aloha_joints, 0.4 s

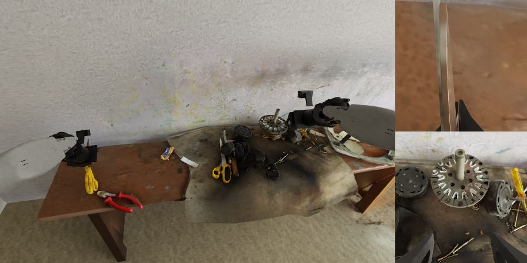R joints -76 -59 89 89 -104 -33 -29, 750 -327 196, 66 8 -74, 11 -99 0, 59. L joints 66 67 -88 -81 113 36 -28, 668 491 62, 43 4 -90, 17 -98 4, 2. Torso joints -625. Base. Camera 154 61 693, 74 0 -67, 0 -100 0
[1.152, 1.166, -1.539, -1.412, 1.972, 0.637, -0.485, 0.02, -1.333, -1.037, 1.553, 1.560, -1.820, -0.573, -0.498, 0.65, -0.625, 0.000, 0.000, 0.000]

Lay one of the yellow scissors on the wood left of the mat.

[1.119, 1.144, -1.556, -1.388, 1.935, 0.583, -0.482, 0.00, -1.333, -1.037, 1.553, 1.560, -1.820, -0.573, -0.498, 0.66, -0.625, 0.000, 0.000, 0.003]
